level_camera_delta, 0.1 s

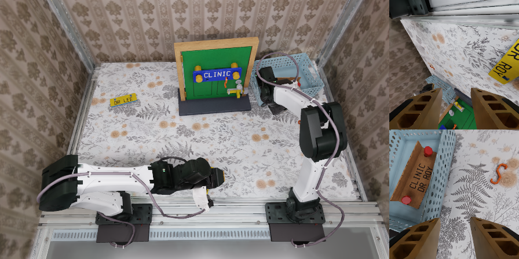R 323 853 605, 47 79 39, 38 21 -90, 38. L 48 825 281, 65 70 29, -75 65 13, 38. Camera 950, -3 87 49, 100 3 0

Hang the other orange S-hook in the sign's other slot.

R538521479484527504501 L500500500500500500501
